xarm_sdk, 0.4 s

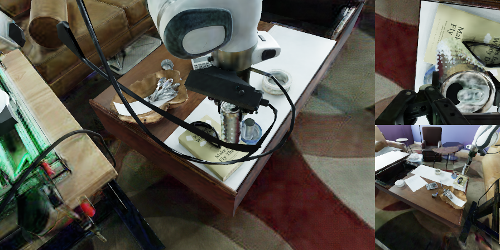R 465 -318 223, 1 -1 -100, -31 95 -2, 53. Camera 148 -593 716, 34 52 -79, 76 -65 -10
arm.set_servo_cartesian([465.3, -318.3, 223.3, -179.1, 0.1, -161.7])
arm.set_gripper_position(515)

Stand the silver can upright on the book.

arm.set_servo_cartesian([473.5, -315.1, 167.8, -179.8, 0.0, -161.3])
arm.set_gripper_position(514)
